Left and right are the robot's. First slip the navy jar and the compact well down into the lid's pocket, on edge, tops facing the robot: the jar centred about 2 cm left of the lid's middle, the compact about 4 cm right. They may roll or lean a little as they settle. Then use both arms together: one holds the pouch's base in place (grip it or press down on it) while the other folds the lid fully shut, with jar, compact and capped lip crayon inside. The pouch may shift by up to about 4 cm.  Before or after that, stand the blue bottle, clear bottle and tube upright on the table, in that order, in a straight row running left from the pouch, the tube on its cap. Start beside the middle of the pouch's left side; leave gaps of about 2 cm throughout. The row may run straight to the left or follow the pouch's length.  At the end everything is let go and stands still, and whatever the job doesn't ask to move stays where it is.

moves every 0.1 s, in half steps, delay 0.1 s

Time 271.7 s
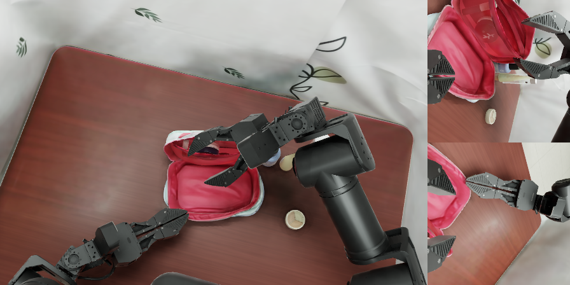C575 R493719294429566477450475583061e576702234 L485742273582537544547501412002e392688178

hold
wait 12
R498500499e499502496
R489502496499504506500e495510487
R480502492499510515500e491520471
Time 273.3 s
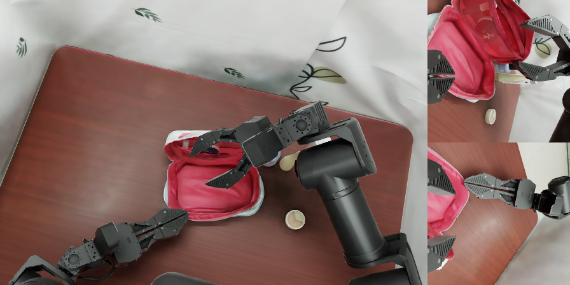C575 R493720294426563477452476585061e575704231 L485742273582537544547501412002e392688178

R471502488499514521500e485530454
R466502485496518526500e480536441
R466500485495524530500e475540428
R473500488494530534500e471540410
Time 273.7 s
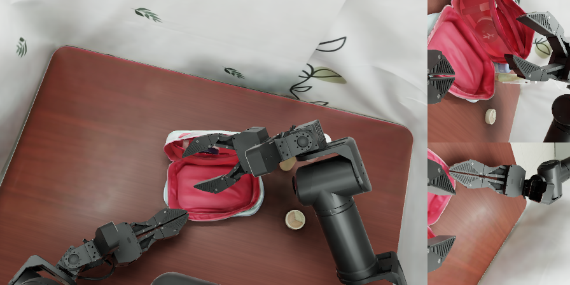C575 R487720293415551486467470590061e572710222 L485742273582537544547501412002e392688178

R481498490492536537500e468538397
R494502491488542536500e465532385
R511504493485548534500e461524374
R532510495485552532500e459512366
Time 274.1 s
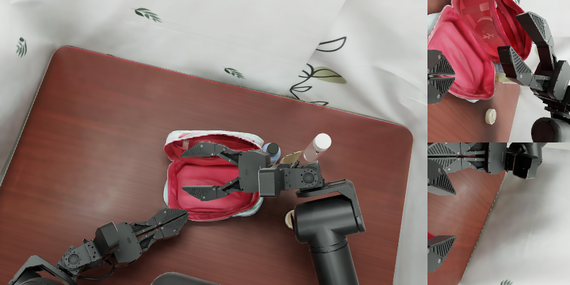C575 R484719293404527510501471596061e566716201 L485742273582537544547501412002e392688178

R554520494484556528500e457498360
R573530487481560525500e457484358
R590538479480560519500e459470358
R604546470478560513500e458456364
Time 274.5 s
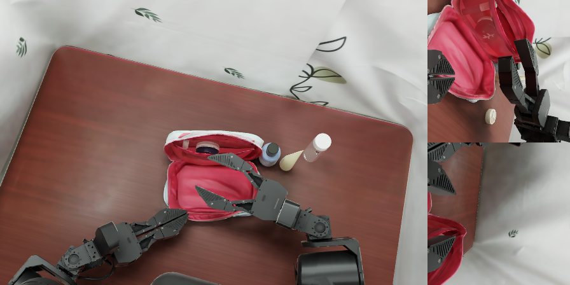C575 R499724293415512551550488586061e557714172 L485742273582537544547501412002e392688178

R614552459477560507500e460444372
R619554448476558503500e464432379
R621550437477554499500e467426393
R617546430478548495500e470422406
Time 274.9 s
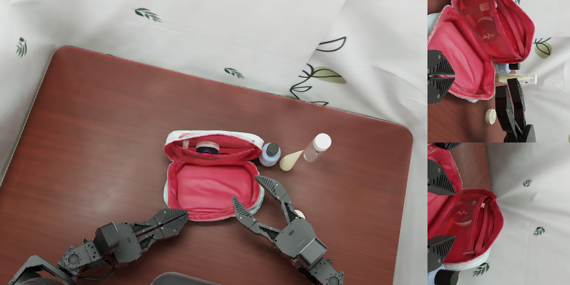C575 R523734285442519579581501558061e550703148 L485742273582537544547501412002e392688178

R608540426480542492500e473422420
R596532427482536492500e478424433
R583524434484530491500e482432447
R567516443488524493500e487442460
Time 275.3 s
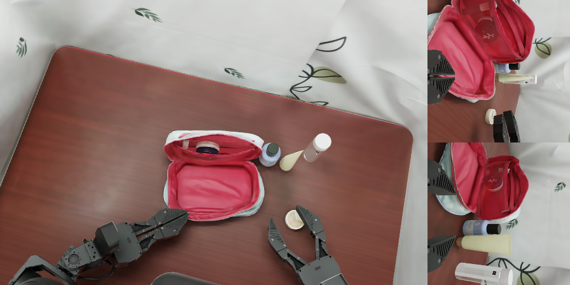C575 R544741271467533589594502534061e545689135 L485742273582537544547501412002e392688178

R547508456490518494500e489456472
R527504473493510496500e494472483
R508500490e499490494
hold
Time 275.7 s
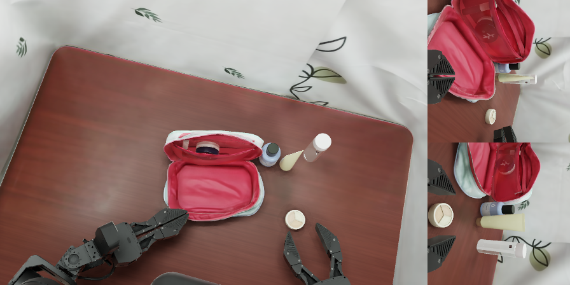C575 R550742265476538589597500526061e544683130 L485742273582537544547501412002e392688178

hold
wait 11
R496520517e517522512
R485554551e545558537
R481564560e552566548
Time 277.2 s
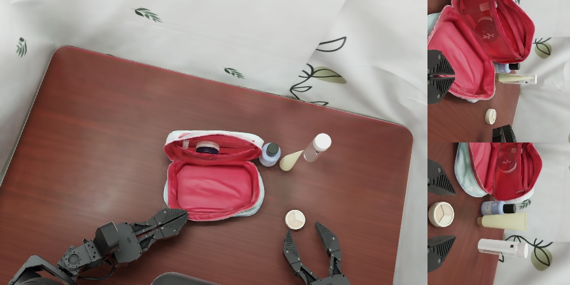C575 R550747269477538589597500525061e546685132 L485742273582537544547501412002e392688178

R486532536e530540530
R494508512
hold
hold
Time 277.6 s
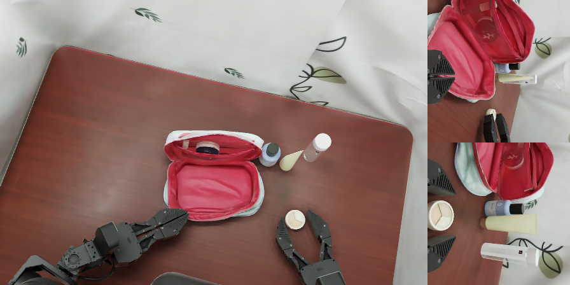C575 R548751274476538589597500526061e551691136 L485742273582537544547501412002e392688178

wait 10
R500500500502500500468
R500500500502500500468 L500504498
R500502500500500500475 L500504498
R500500502500500500486
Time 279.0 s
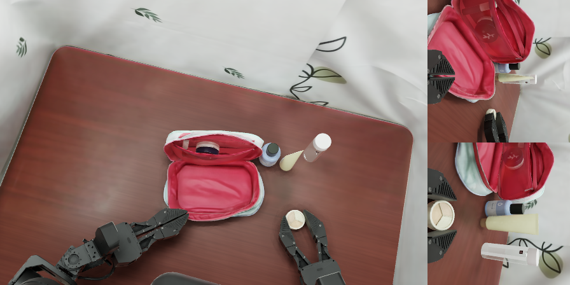C575 R548751274476537590597500526044e551692137 L485742273582537544547501412002e392688178

R500500500500500500486
R500500500500500500486
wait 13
R472462531508486498490e507516515
R426392581523464493490e520546543
R419364593530460489490e524554552
R457416553519480494490e516532533
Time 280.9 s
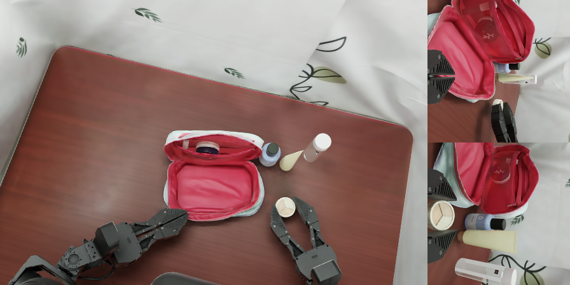C575 R537735285460529587590492543044e553696140 L485742273582537544547501412002e392688178

R489478515506496499490
hold
hold
hold
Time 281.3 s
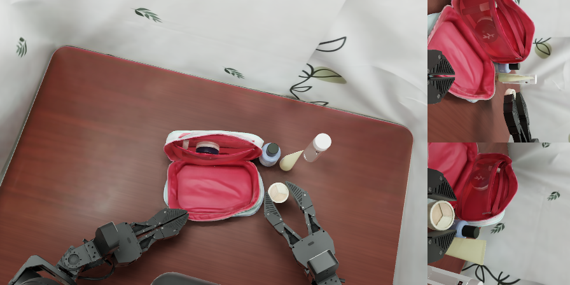C575 R535733286459527587589491545044e554699144 L485742273582537544547501412002e392688178

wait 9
R495498503500496500490e503504503
R474494512502488501490e506516517
R446488523507478503490e509530537
R419482531511466502490e511542557
R399476534512454499490e516552576
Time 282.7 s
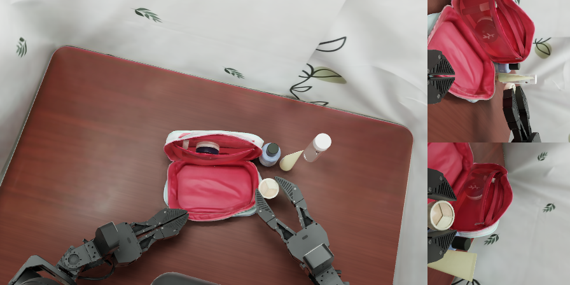C575 R525731290445523581581490558044e556704151 L485742273582537544547501412002e392688178

R388472532516446496490e522554595
R385470527517440492490e526552611
R387474518517436486490e528546623
R399476509516434482490e531536633
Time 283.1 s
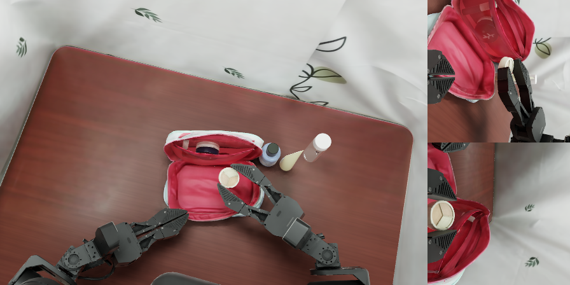C575 R501726293417520552549480585044e561713171 L485742273582537544547501412002e392688178

R416486499515432476490e532524636
R439494494514434470490e530510639
R464502494513438466490e531498634
R488506494512444464490e529486625
